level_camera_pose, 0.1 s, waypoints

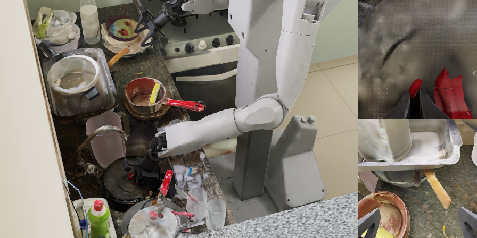R -158 1492 1946, -77 59 -26, -32 1 95, 89. L -162 1829 1457, -45 88 -15, -32 0 95, 11. Base. Head 0 60. Camera 1894, 0 71 70, 100 0 0
R460873736423559474468501595089 L460957614455588485468500595011 B500500500 E500500

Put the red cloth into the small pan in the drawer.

R460873736423558474468501595089 L460957614456588485469501595056 E500496
